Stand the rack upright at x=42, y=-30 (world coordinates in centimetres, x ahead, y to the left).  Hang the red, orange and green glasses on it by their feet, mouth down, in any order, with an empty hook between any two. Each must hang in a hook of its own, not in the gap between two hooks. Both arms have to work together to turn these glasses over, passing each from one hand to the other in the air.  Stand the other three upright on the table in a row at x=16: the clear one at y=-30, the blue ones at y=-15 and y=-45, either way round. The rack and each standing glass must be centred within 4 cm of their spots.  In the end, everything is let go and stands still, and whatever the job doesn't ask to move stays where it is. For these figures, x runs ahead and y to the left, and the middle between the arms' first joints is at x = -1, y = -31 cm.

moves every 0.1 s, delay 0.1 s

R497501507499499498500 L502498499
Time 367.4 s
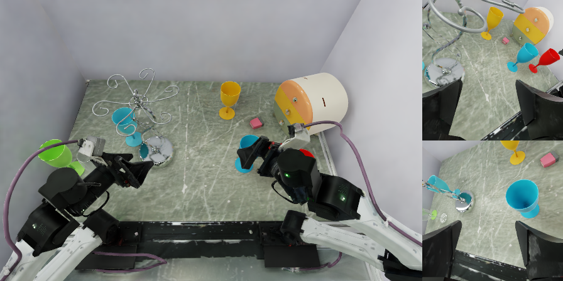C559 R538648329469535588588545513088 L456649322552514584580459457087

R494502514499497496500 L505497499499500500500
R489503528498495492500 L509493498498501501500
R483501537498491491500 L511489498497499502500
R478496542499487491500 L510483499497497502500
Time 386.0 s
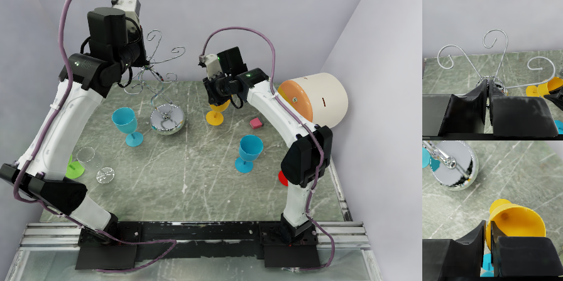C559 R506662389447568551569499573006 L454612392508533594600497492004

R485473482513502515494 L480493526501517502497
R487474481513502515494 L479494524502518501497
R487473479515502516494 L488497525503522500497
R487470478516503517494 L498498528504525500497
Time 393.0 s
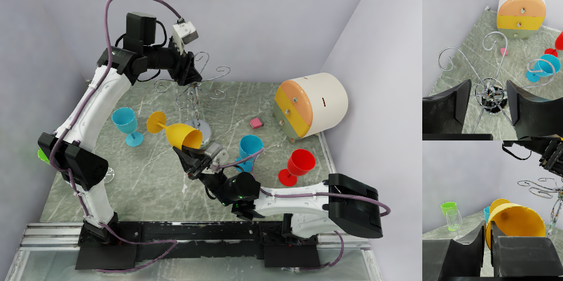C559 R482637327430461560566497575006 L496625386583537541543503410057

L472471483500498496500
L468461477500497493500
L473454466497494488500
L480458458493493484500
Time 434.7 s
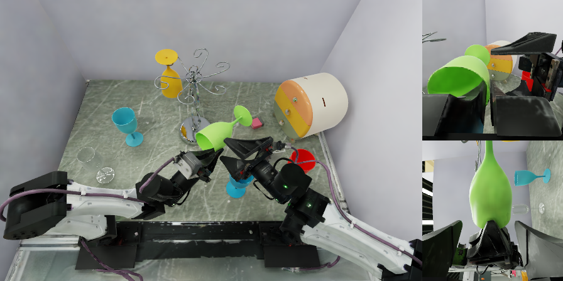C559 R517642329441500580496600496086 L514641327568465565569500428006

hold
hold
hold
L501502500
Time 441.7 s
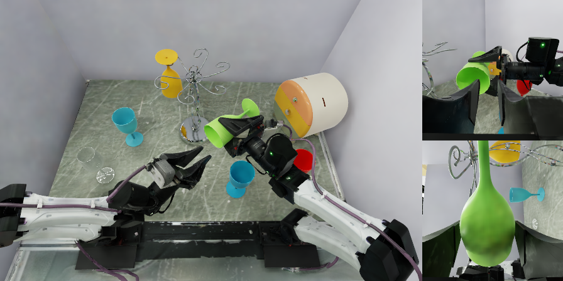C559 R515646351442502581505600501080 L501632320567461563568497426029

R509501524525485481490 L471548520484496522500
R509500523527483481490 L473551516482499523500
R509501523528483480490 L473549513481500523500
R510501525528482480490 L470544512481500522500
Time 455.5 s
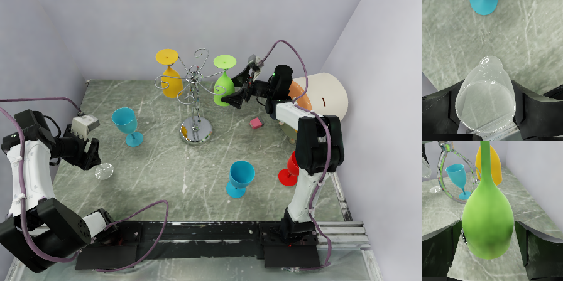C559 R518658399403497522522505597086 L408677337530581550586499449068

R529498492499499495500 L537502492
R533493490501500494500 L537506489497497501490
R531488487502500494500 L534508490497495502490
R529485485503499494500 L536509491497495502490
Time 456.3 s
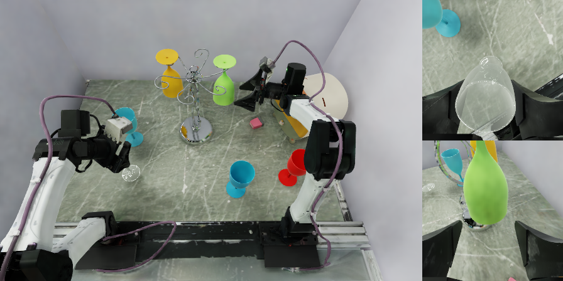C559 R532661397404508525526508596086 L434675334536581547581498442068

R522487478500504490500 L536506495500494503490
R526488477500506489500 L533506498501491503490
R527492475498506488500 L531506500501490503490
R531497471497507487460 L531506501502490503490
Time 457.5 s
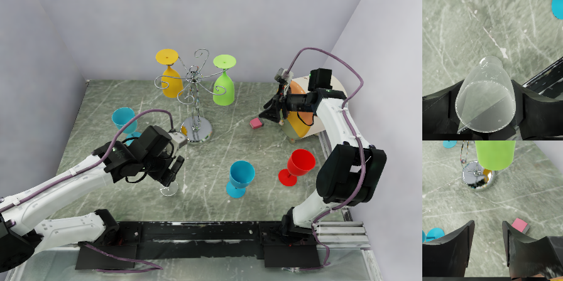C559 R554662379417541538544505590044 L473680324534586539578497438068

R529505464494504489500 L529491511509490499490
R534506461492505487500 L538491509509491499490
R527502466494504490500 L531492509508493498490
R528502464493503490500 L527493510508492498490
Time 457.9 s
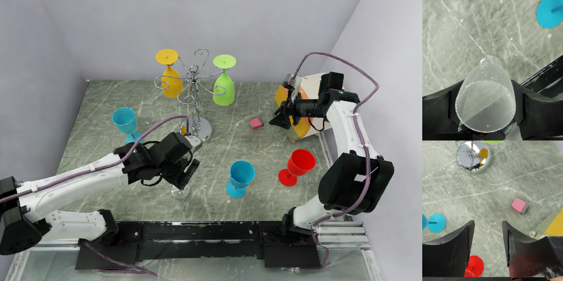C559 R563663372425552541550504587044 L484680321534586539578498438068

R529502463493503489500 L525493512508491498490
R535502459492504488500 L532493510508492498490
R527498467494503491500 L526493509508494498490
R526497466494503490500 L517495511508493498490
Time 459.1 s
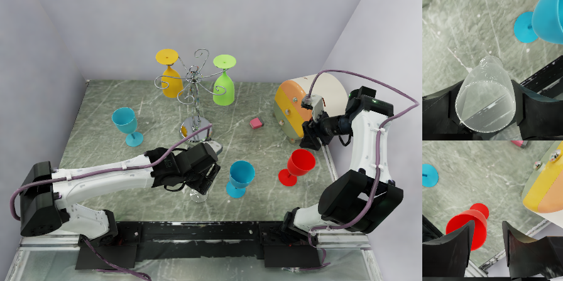C559 R588666351451579538562500579044 L499683320535584541581496441068

R509499482497501497500 L494504512507495502490
R505500484497500498500 L493505511507495502490
R504501484497500499500 L493507511507495503490
R503501485497500499500 L492507511506495503490
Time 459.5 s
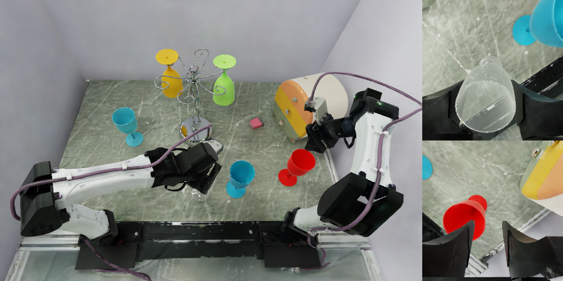C559 R592666349457582538563498577044 L499683320536583542581495441068

R504501484497501499500 L492507511506495503490
R503502483497501499500 L492507511506495503490
R501501485 L492507511506496503490
R499502486497499501500 L492506511506496503490
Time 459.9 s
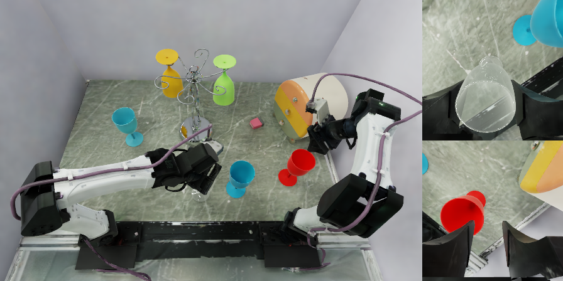C559 R594666347460583538564496576044 L500683320536583542581495441068

R497502488497499502500 L492505511506496503490
R496502488497499503500 L492505510506495502490
R496502489498499503500 L492505510506495503490
R496502489498499503500 L492504510506496503490
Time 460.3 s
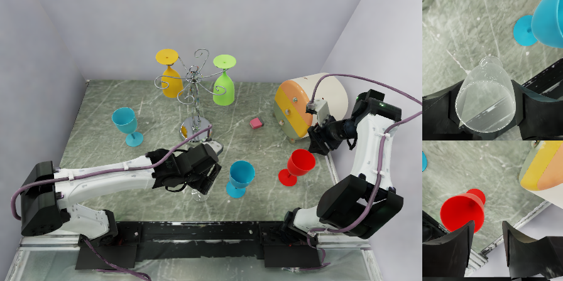C559 R594667346461584537564496577044 L499684320535583543581496442068

R496501491498500503500 L495500509505497502490
R495500494 L496499506503498501490
R496499497 L498499503
R497499499
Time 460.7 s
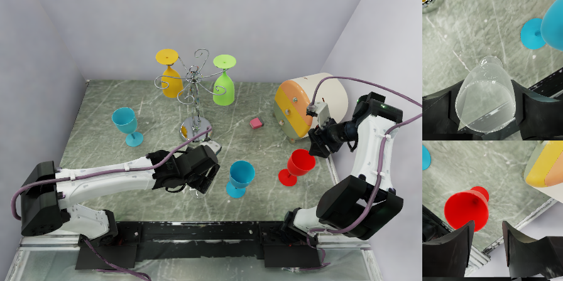C559 R594667344460585535564499577044 L498685322532582547583500444068

R498499501
R498499502
R499500502
hold
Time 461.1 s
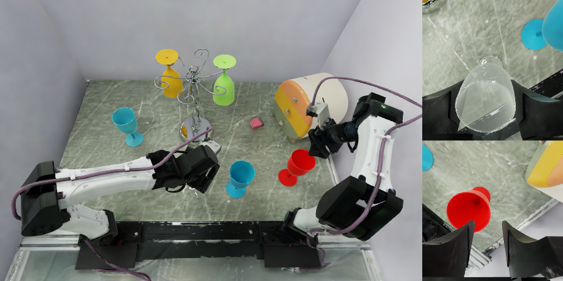C559 R593667344459584535564499577044 L498685323532582548583500444068

hold
hold
hold
L500500499500500500520
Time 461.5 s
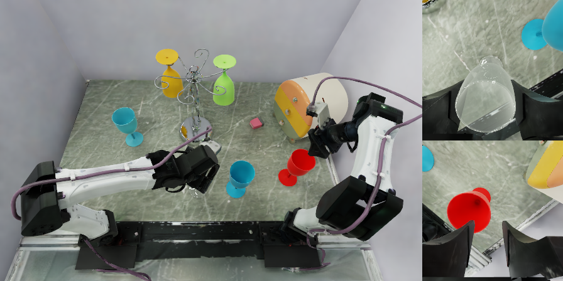C559 R593667344458584535564499577044 L498685323532582548583500444068

L500500499500500500520
L500500499500500500519
hold
hold
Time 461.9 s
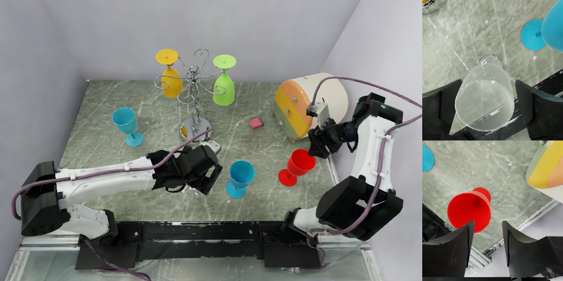C559 R593667344458584535564500577044 L498685323532582548583500444086

hold
hold
R499507502 L499496499
R498513502 L498492499
R496525504 L497479498
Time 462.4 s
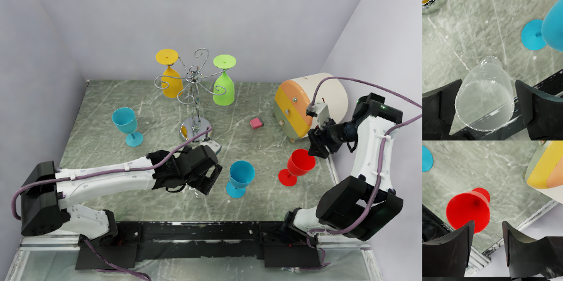C559 R593668344458584535564500577044 L498685323532582548583500444086

R496531507 L496467496
R496529509 L497452495
R496523511503501499500 L496445494
R498511511503500499500 L486448497
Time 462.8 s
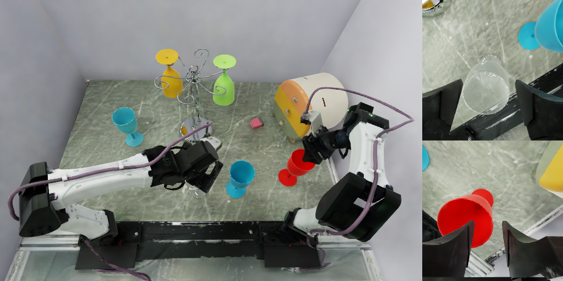C559 R592678343457584533565503576044 L498677322533581548583500444086

R499503509503500499500 L476454501498499503500
R499498507 L476470501498499504500
R497498504 L469477507497499505500
R497498503 L464482511496500505500
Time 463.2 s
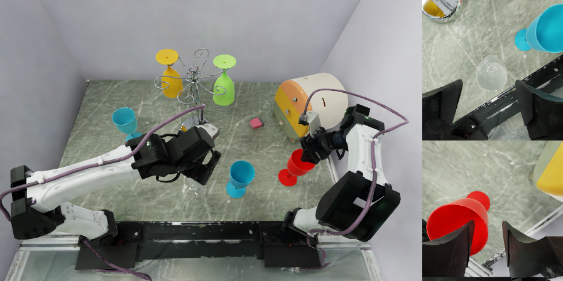C559 R593681345458584535565500576044 L495663323534580549584499445086

R496498502 L460481515496500505500
R497498502 L458479517497501503460
R498498501 L458481515497503502460
R499498501 L458485515497504502468
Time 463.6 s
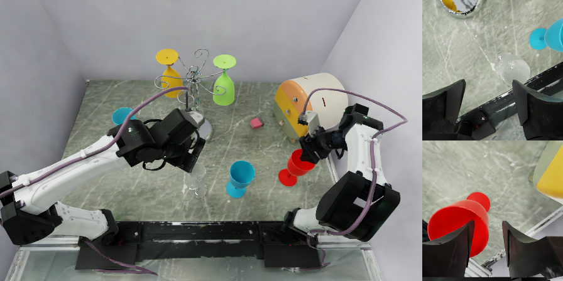C559 R592680345458584535565500576044 L484659329528582549587500450063

R500498501 L470489509497504502495
R500498501501500500460 L472492511497505501500
R500498501501500500460 L473493513497505501500
R500498501501500499468 L466493518497505501500
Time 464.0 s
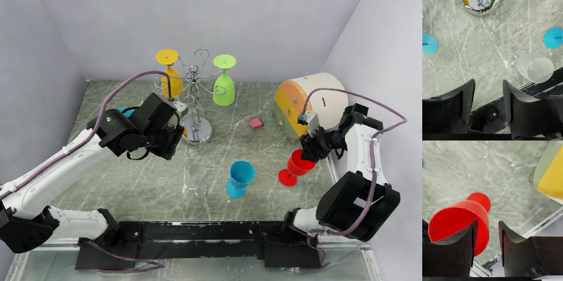C559 R592680345458584535565501576018 L473657335526584548587501451045

R500499501501500499495 L473493514498504501500
R500499501501500499495 L476493514498506500500
R501499500500500499495 L477494516497506500500
L471494522496506500500
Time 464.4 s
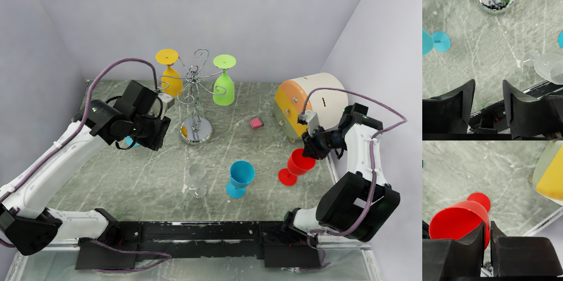C559 R591680346458583536565500576005 L462656341523585547588502453045

L477496519496504500500
L479500519495506500500
L480503519494507500500
L475502524494506500500
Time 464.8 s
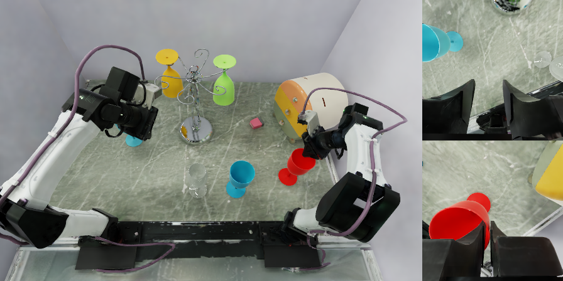C559 R591680346458583536565500576005 L453656348522586546589502455045

L479501520495505500500
L482504520495506500500
L483506521494507500500
L477508528493506500500
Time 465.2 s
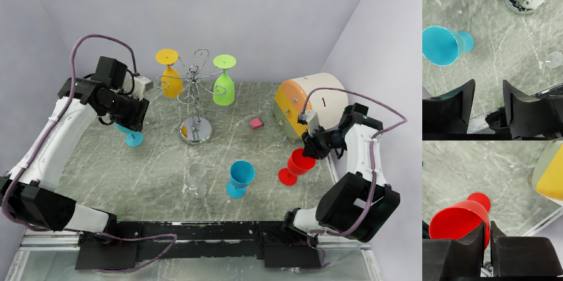C559 R591680346458583536565500576005 L444657356520588542589502455045

L482507522494505500500
R501498500 L486510519494506501500
R501496500 L492510516494507501500
R500494500 L492510518494506500500
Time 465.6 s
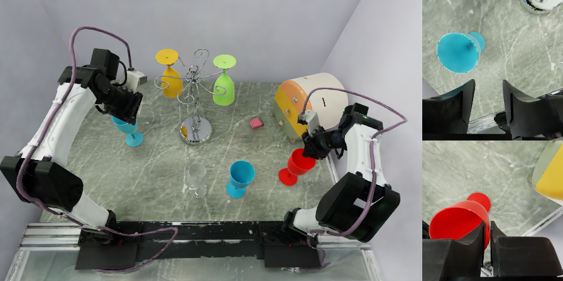C559 R592680346458584536565500576005 L437660364517591538589502454045

R500495499 L491512518494505500500
R499497499 L493509511495504500500
R500494498 L497506506496504499500
R500491499 L499503505497504499500
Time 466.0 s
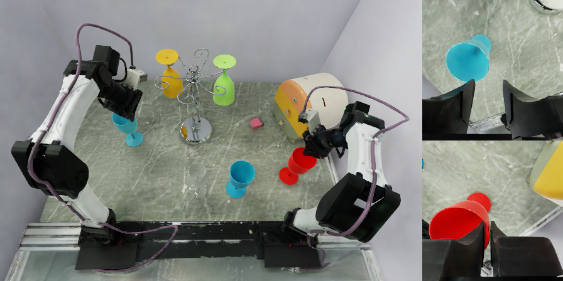C559 R592678346459584536565499576005 L434664370516593534588503452045

R500489499 L499503505497503499500
R500490499 L498504505496503499500
R499492498 L498505504496503499500
R499492497 L498503502496502499500
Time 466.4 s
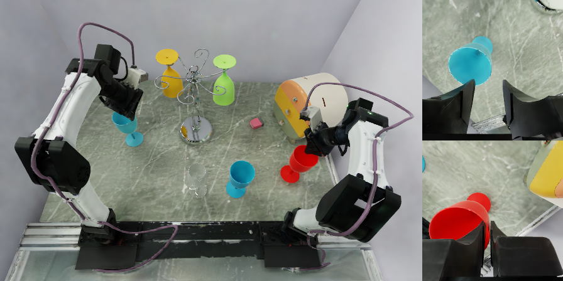C559 R592675346459583537565498576005 L434665372515593533587503450045

R499492498 L499502500497502499500
R499494498 L499500499497502498500
R500498498 L499500499498502498500
R500501498 L500500499498502498500
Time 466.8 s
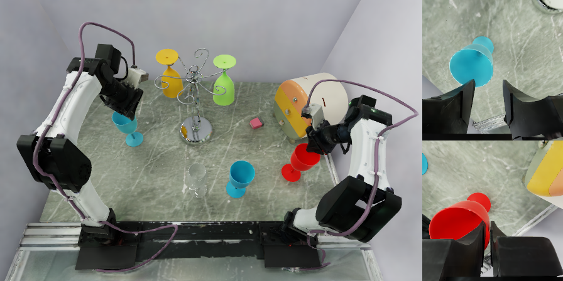C559 R592672346459583537565498576005 L433665372515594532587503450045

R500503498 L500500499498502498500
R500502499 L501500499498502498500
R500502500 L502501499498501498500
R501502500 L502501498
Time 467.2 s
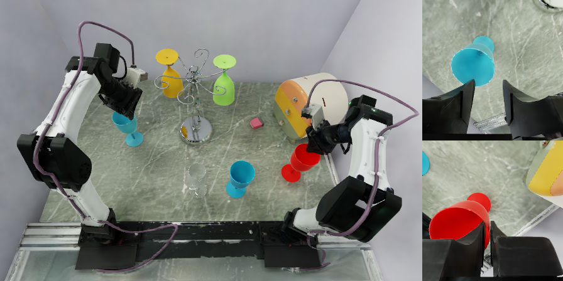C559 R592672346459583536565499576005 L433665373516594531586502449045

R501502500 L502501498
hold
hold
hold
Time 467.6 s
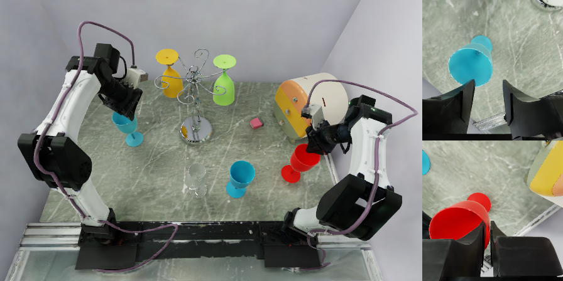C559 R592672346458584535565500576005 L433665372517594530586501449045

hold
L501507501
L502515502
L504528503
L505537504500499499500
L505528505
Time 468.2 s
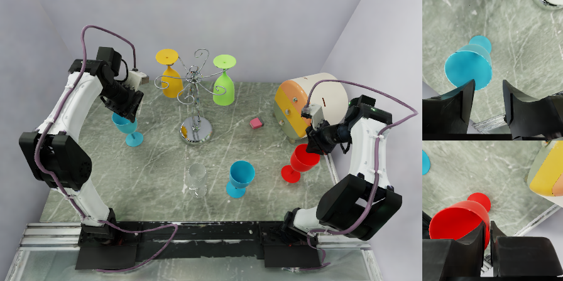C559 R592672346458584535565500576005 L433670372517595528586499449045

L505521508503499499500
L506517510504499499500
L506515506503499499500
L505512503
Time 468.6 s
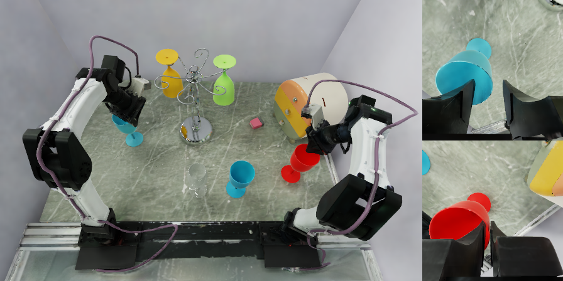C559 R592672346458584535565500576005 L434677373517594528586499449045

L505506502502499499460
L504504502502499499460
L504504500501499499468
L504504499
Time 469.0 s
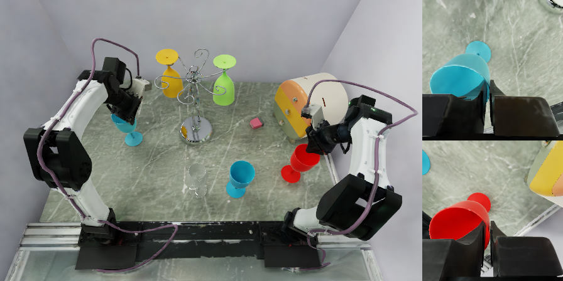C559 R592672346458584535565500576005 L434679374518594529586500449005

L503503498
L502503498
L502499498
L502495499
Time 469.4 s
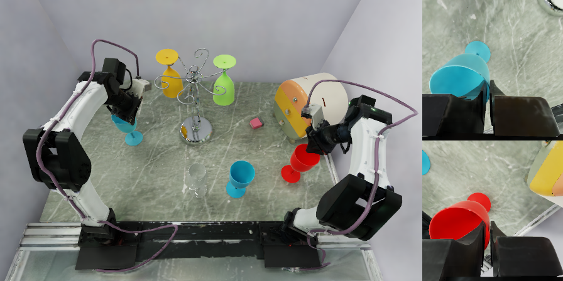C559 R592672346458584535565500576005 L434679374518594531586500450005

L502487499
L502478499
L501474499
L500474501
L499484500
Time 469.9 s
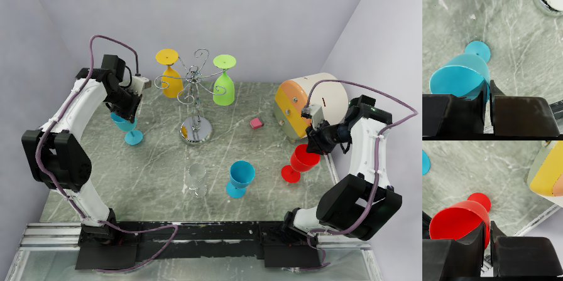C559 R592672346458584535565500576005 L435675374518593531587500450005

L499491498
L499494499
L500494501
L500493503
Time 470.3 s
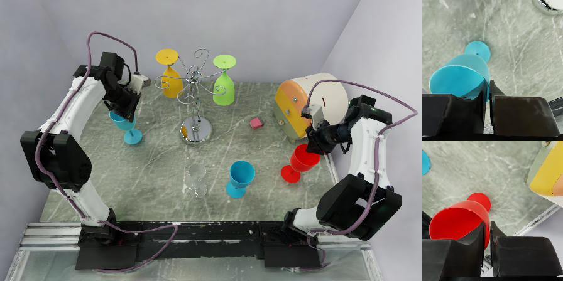C559 R592672346458584535565500576005 L435673373518594530587499450005

L500493504
L500494503
L500497501
hold
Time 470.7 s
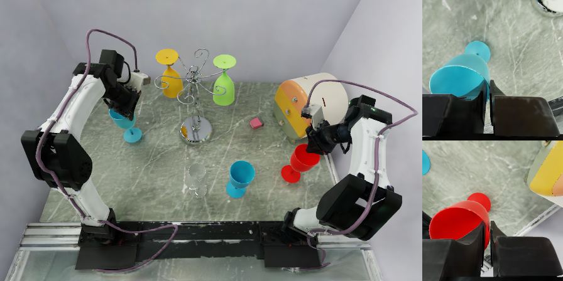C559 R592672346458584535565500576005 L435672374518594530587499450005

hold
hold
hold
hold
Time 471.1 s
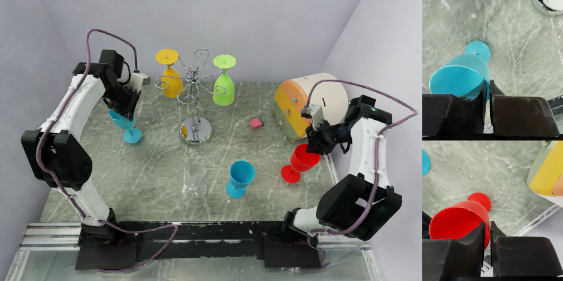C559 R592672346458584535565500576005 L435672373518594529587499450005

L500496496
L499492490500499500496
L499488476
L499484463500497500496
L499482458501497500496
L503486451501496500496
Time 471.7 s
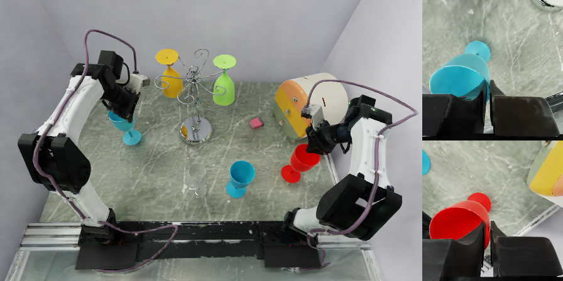C559 R592672346458584535565500576005 L435669369518594529587499451005

L505495451500496501496
L507504448499496501496
L513506451499497502496
L517506455500497502496
